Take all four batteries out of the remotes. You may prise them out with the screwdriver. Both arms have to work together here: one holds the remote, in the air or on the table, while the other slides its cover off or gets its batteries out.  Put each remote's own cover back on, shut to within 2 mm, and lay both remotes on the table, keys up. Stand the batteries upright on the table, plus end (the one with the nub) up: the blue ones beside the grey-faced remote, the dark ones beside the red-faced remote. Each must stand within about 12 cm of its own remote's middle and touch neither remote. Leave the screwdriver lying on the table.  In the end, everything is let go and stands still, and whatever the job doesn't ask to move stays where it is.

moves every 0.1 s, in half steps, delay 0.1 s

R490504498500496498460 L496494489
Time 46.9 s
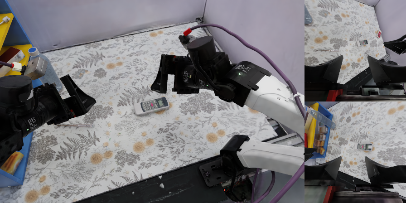C554 R505631359444557560582544535079 L446627340529548583587451498084

R478510497501490496460 L491486475
R460518495504482491460 L484474455
R448522496507476489485 L479460440
R429524496511468486489 L484466451
R418520500513464487500 L490476471
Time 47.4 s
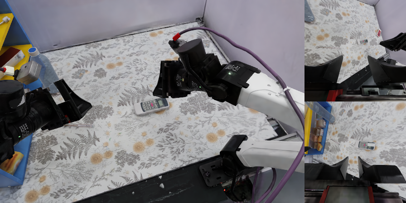C554 R498639356442564550581538545031 L444624332529548583587451498084

R431506505514470491500 L496486491
R426496508518468494500 L498486500
R416482510521464499500 L500482502
R421472513520470502500 L501478504
R412480507518466500500 L501478504
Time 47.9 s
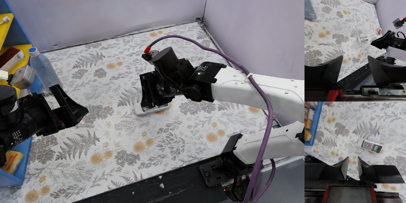C554 R487647354441570540575529560031 L443624331529550582588452499084

R410486506517464498500 L501480504
R418480508516468500500 L500488502
R412486507517464498500
R411490502517462498500
R421484506515468499500
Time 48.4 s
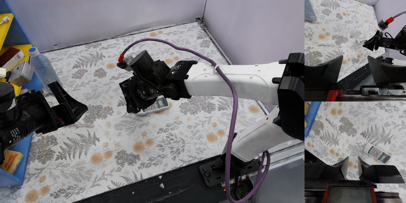C554 R476652353440574531564521574031 L443622332529548583587451498084

R413490503515464497500
R413494503513462495500
R421488503513468499500
R420498500512464494500
R422506492512462491500
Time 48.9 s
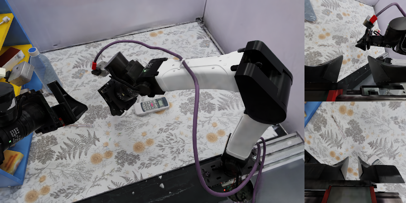C554 R461656352440577521547513587031 L443622332529548583587451498084

R429498498512466492500
R425506495510464490500
R428510492509462488500
R435504496508468492500
R433508495509466490500
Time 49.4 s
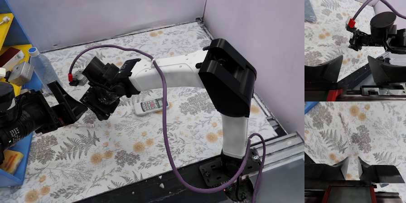C554 R448661352442581513531507595031 L443622332529548583587451498084

R445510489507466487500
R438504492507466489500
R457500492506474493500
R469500493504478493500
R473496494504480493500
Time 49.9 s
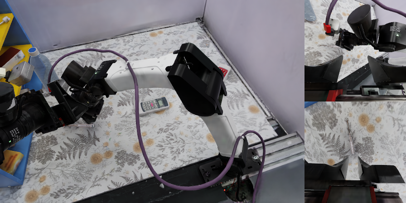C554 R440665350447585506515503599031 L443622332529548583587451498084

R466494496503482495500
R468496497503484497500
R477498495503484497500
R477496493503486497500
R475492494502486498500
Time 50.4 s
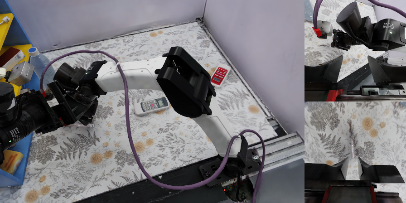C554 R435667350450587503508501600031 L443622332529548583587451498084

R474490496502486498500
R478490497502488498500
R484488496500492498500
R490488498500494500500
R493486496
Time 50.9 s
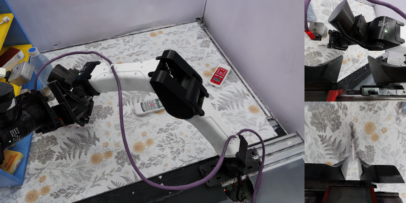C554 R433668349452588502504500600031 L443622332529548583587451498084

R492486498
R490486498
R490486500
R492488500
R496496499
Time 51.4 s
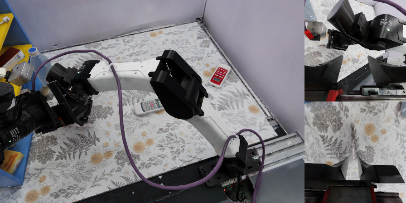C554 R431666349451587501502500600031 L443622332529548583587451498084

hold
R502504498
hold
hold
hold
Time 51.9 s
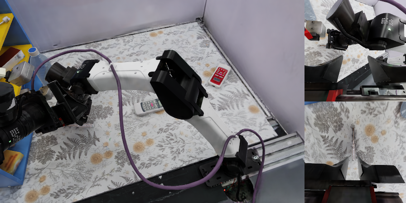C554 R431666349451587501502500600031 L443622332529548583587451498084

R502516500
R504530501
R506540499
R506540499
R504536499
R500530502
R500532502
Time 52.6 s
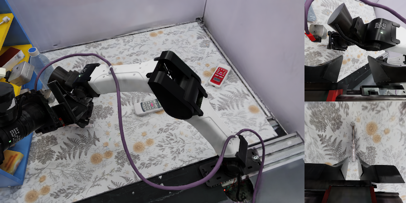C554 R432670349451587501502500600031 L443622332529548583587451498084

R502536500
R504536501
R504536501
R504530501
R504524501
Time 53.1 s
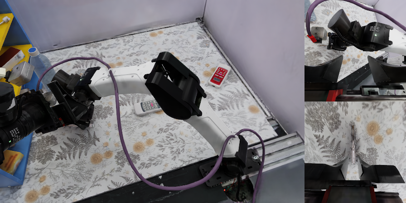C554 R432674349451587501501500600031 L443622332529548583587451498084

R504518499
R504516499
R504516499
R506514499
R506514499
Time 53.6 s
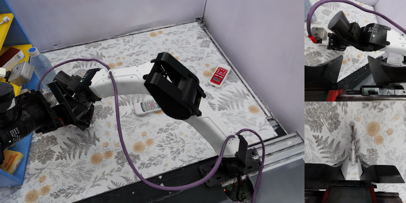C554 R432676349451587501501500600031 L443622332529548583587451498084

R504508501
hold
hold
hold
R504502499
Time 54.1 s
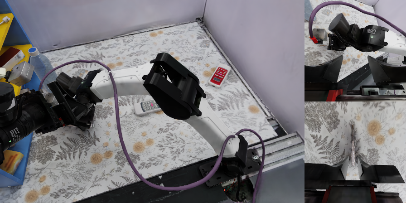C554 R432676349450587501501500600031 L443622332529548583587451498084

R504502499
R504502499
R504502499
R504502499
R504502499
R504502499
R502502498500500500470
R502502498500500500470
R505502497500500500480
R507502497498500498490
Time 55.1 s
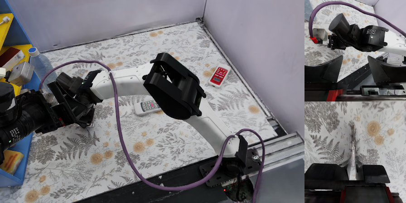C554 R431676349449586502501499600012 L443622332529548583587451498084

R505502497498500498490
R505502497498500498490
R505502495
R505502497
R505502497
R507502497
R504502499
R504502499
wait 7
R502492498
R502484498
R502470498
R502456498
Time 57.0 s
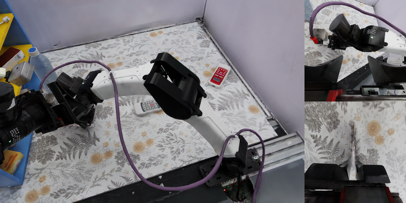C554 R432676349450587501501500600012 L443622332529548583587451498084

R500434502
R494410507
R501398515504514509490
R503388521509526516490
R508394528512540521490
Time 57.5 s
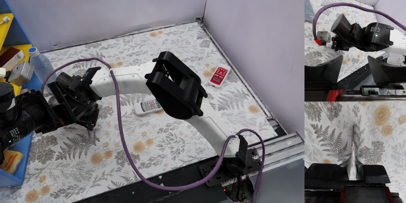C554 R439673346460592497503505600012 L443622332529548583587451498084

R516408537513552524490
R525430545514560522490
R523448550516564520490
R520450558517566522490
R516446565519568525490
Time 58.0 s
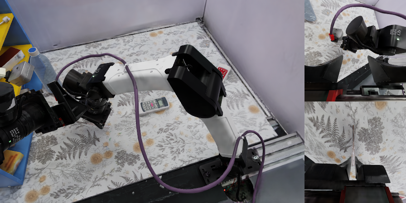C554 R454669345465593509532502595012 L443622332529548583587451498084

R515442567520568527490
R515440571522570528490
R517444570522570528490
R519446568522570528490
R524448567521568525490
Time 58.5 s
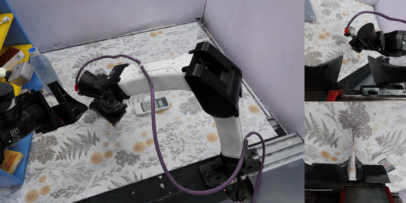C554 R464669348471593522559499581012 L443622332529548583587451498084

R523450569523568526490
R525450569523568524490
R530454566522570521490
R532454565522570521490
R539456564522570519490
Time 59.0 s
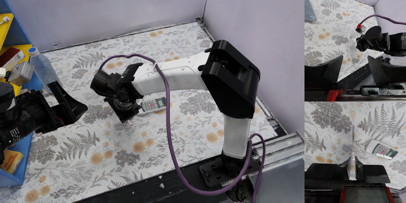C554 R475668352480592534583497556012 L443622332529548583587451498084

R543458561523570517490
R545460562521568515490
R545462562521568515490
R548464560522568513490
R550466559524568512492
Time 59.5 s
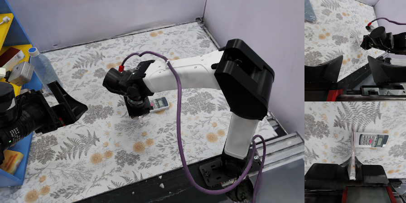C554 R488667356495591541598496521000 L443622332529548583587451498084

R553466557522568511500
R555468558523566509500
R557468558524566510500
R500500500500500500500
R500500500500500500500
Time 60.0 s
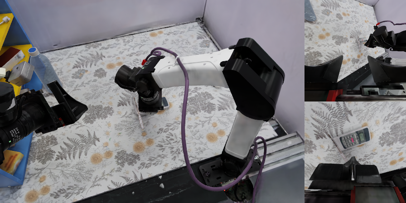C554 R498667357508591540600493495000 L443622332529548583587451498084

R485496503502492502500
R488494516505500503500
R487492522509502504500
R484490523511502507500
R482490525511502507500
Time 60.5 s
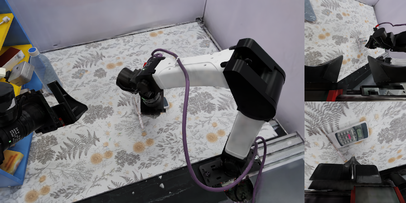C554 R498668355508592537600492497000 L443622332529548583587451498084

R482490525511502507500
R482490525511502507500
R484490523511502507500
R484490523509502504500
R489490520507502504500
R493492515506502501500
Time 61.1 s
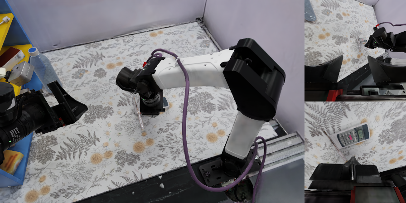C554 R497668356507592539600493497000 L443622332529548583587451498084

R495492511
R496492507
R499496504
hold
hold
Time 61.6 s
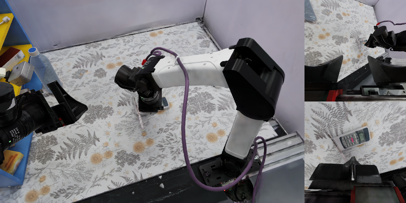C554 R496666358506591542600495496000 L443622332529548583587451498084

hold
R503502497
R488500491502486502530
R473500486503472503530
R474500486503474503526
R470500481503470505500
R468500478503468505500
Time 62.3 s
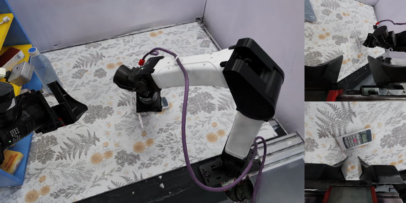C554 R493666358502590543600495504030 L443622332529548583587451498084

R468500476503468507500
R476502478501474504500
R481502477501476504500
R485504476499476504500
R483504474499474506500
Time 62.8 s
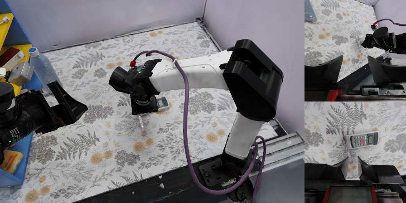C554 R489666358496589546599496516030 L443622332529548583587451498084

R480504471499474506500
R478502470498474508500
R480498473496478507500
R487498475496482507500
R493498478495488505500
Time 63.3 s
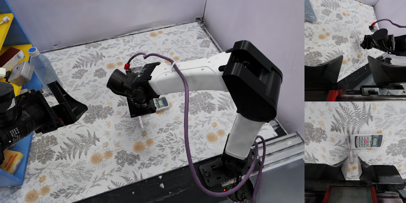C554 R487666357491588547597496526030 L443622332529548583587451498084

R493500476495490505500
R495500476494490507500
R495500476494492507500
R497500479497492505500
R495498487497494503500
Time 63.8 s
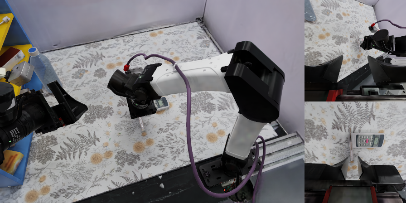C554 R487666355488589545596498528030 L443622332529548583587451498084

R495500493
hold
hold
hold
hold
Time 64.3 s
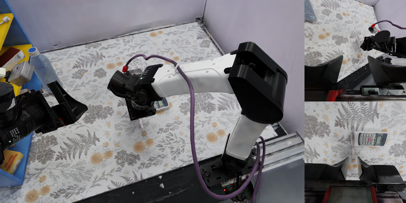C554 R485666354486589544595500530030 L443622332529548583587451498084

hold
R502502502
R499500504502502500500
R499500504
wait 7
R502516500
R502528500
R502534498
R500526502
R497524503
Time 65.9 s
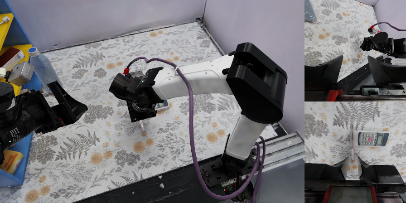C554 R486669353486589544595500530030 L443622332529548583587451498084

R495524503
R497528503
R500528502
R500528502
R499526504
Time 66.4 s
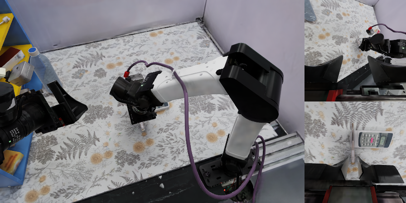C554 R486672353486589544595500530030 L443622332529548583587451498084

R499520504
R499514504
R500508502
R502508502
R502508502
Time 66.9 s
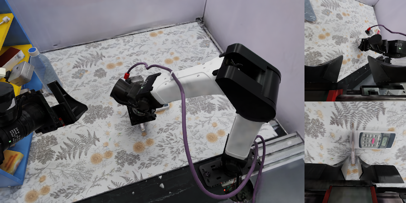C554 R486674354485588544595501530030 L443622332529548583587451498084

R502508500
R502506500
hold
hold
hold
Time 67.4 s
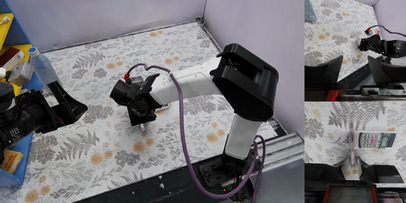C554 R486675354486588545596500530030 L443622332529548583587451498084

R500500500500500500470
R500500500500500500470
R500500500500500500481
R500500500500500500489
R500500500500500500489
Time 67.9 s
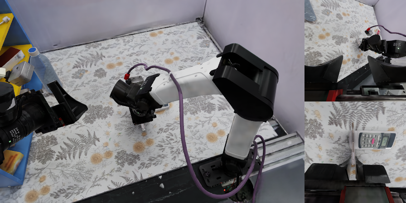C554 R486675354486588545596500529012 L443622332529548583587451498084

R500500500500500500489
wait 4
R500492500
R500484500
R500470500
R500456500
R503436503
R503418507
R511416513500514508490
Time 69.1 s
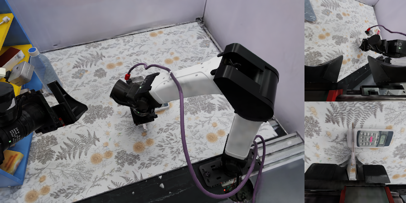C554 R487672353489589544596497529012 L443622332529548583587451498084

R521424515498526508490
R541448520494542507490
R554464525492550506490
R560470526492554506490
R560472526494556507490
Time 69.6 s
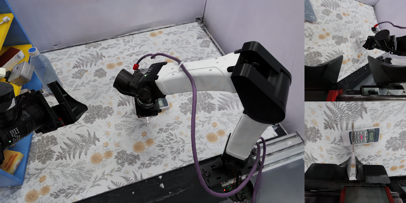C554 R493666356496590543600500510012 L443622332529548583587451498084

R562476524494556507490
R565480523494556507490
R569484522492556506490
R572488518493556505490
R575490515491556504490
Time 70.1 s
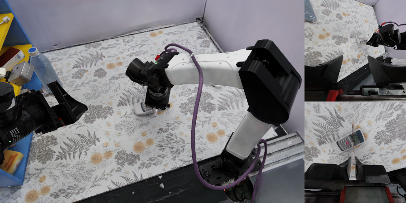C554 R503664361506591540597504476012 L443622332529548583587451498084

R573492511489556504490
R572492510488554506490
R570492508488554506490
R569494505488554508490
R567494503486554507490
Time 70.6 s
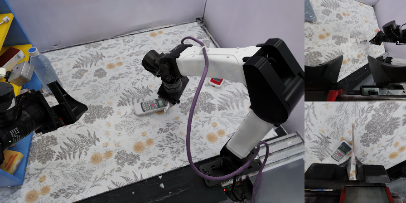C554 R515665367517593534584505445012 L443622332529548583587451498084

R566494501486554509490
R562494498486552509490
R560494497486552509490
R558494497486552509490
R555498494485554511490
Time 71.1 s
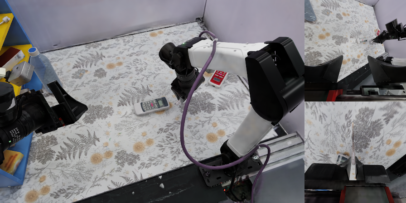C554 R528665371524594522559504419012 L443622332529548583587451498084

R549500493483554511490
R535518490486540509490
R524532487486526507490
R513542487488514506490
R509542488490510506490
